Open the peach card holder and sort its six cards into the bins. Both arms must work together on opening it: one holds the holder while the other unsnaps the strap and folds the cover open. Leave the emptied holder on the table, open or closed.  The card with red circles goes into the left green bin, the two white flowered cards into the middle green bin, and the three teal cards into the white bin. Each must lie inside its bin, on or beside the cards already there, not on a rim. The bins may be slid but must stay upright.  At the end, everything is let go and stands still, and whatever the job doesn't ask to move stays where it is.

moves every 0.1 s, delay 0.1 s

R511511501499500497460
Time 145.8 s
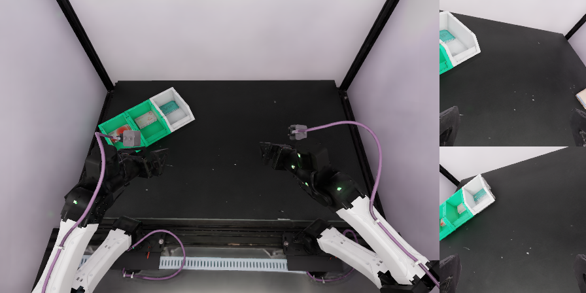C559 R537670353460548578588545518090 L449667347548543576586460468089

R521522502497499494460
R530531502496498491461
R530532500497496489485
R525531498497493489491
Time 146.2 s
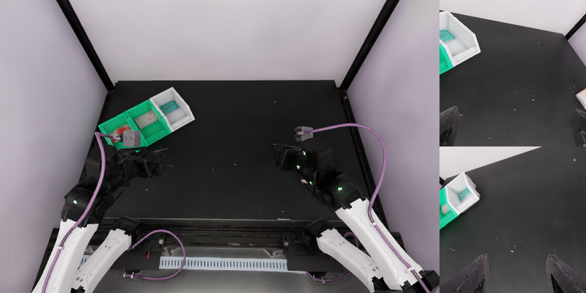C559 R547678355467554577591540511037 L449667347548543576586460468089

R523531497497491489500
R523531498497491489500
R523531498497491490500
R522531498497490490500
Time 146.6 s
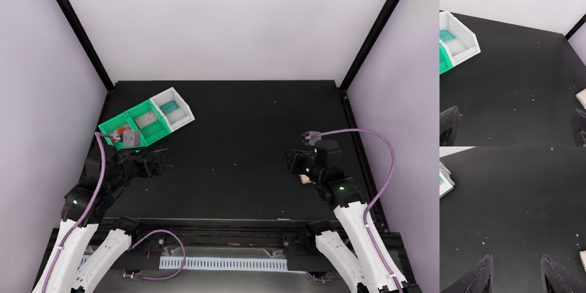C559 R557688355473562574595531509037 L449667347548543576586460468089

R522531499497490490500
R521531500497489489500
R521532501497489489500
R522532502497489489500
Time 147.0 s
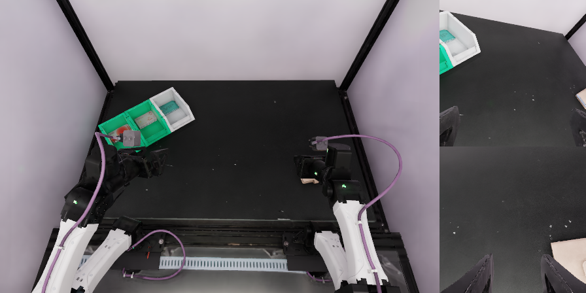C559 R567699354477568570597523510037 L449667347548543576586460468089

R523529503499490490500
R524527505500490489500
R524525507502490489500
R523522508502491489500
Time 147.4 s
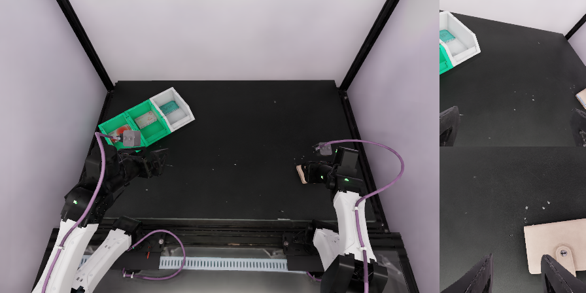C559 R576711354482576563598515511037 L449667347548543576586460468089

R515514508503492492500
R513510509504492493500
R511507509505493494500
R511509508504494495500
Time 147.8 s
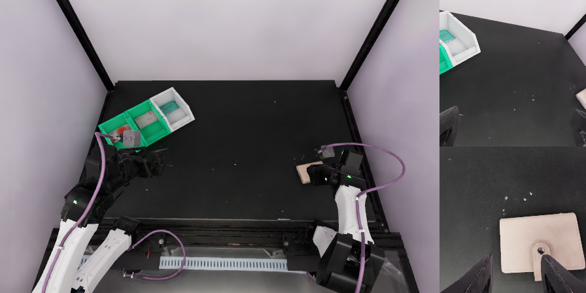C559 R582717354485578561599508514037 L449667347548543576586460468089

R510509506503495495500
R507506506503494496500
R506504506503495497500
R505504506503496497500
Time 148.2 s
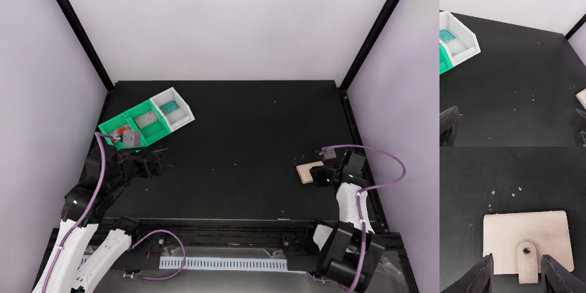C559 R586720355487579560599504516037 L449667347548543576586460468089

R504504505502496498500
R504504505502496498500
R505503505502497498500
R502501505503497499500
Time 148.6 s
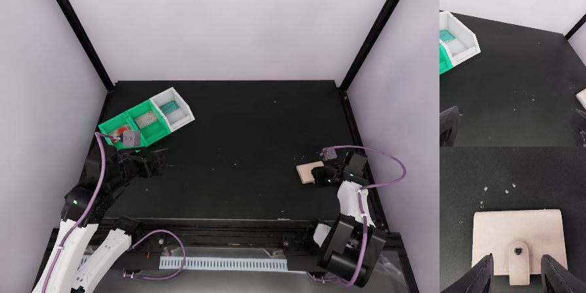C559 R588722355488580559599502517037 L449667347548543576586460468089

R500499504503497499500
R499499503503497500500
R498499503502497500500
R498499503502498501500
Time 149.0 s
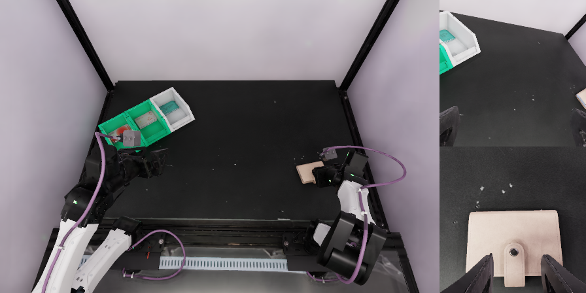C559 R588723355489579560598500518037 L449667347548543576586460468089

R497499503502498501500
R498498502
R498499502
R498499501
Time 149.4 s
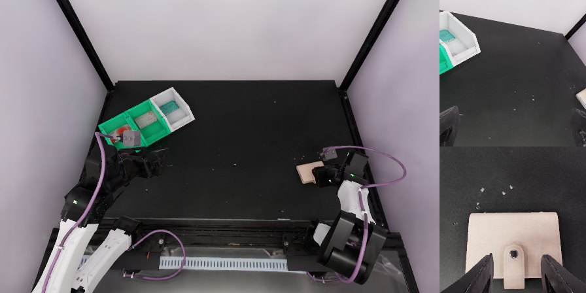C559 R588722356488579561598501519037 L449667347548543576586460468089

hold
hold
hold
hold
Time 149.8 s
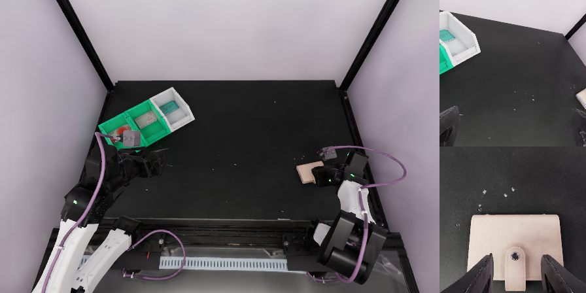C559 R588722356487578561598501519037 L449667347548543576586460468089

R500508500
R499515501
R499519501
R500514503
R501508505
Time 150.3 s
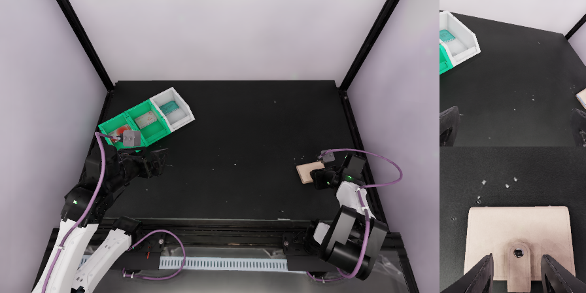C559 R587728355486579559598503519037 L449667347548543576586460468089

R502505506502501498500
R501507505
R500506504
R501506503
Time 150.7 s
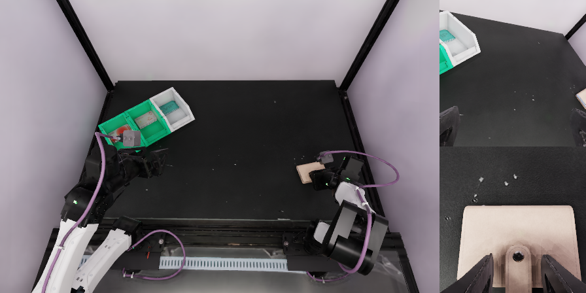C559 R587730356486579560598502520037 L449667347548543576586460468089

R502506503
R502508502
R502506501
R501505500
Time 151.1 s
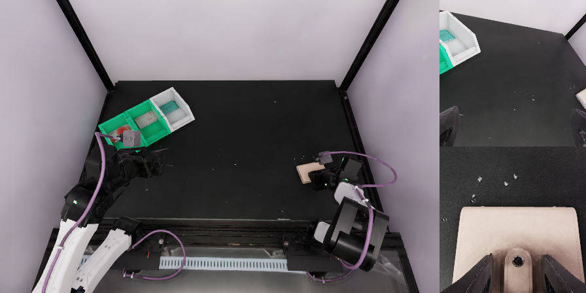C559 R587731357487577562598500521037 L449667347548543576586460468089

R501506498
R501506498498502500500
R501505498498502500500
R501506498498502500500
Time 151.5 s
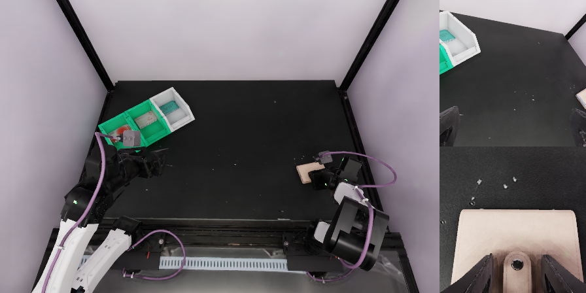C559 R587731357487577563598500521037 L449667347548543576586460468089

R501506497497502500500
R501505497497502500500
R501505497497502499500
R501505497497502499500
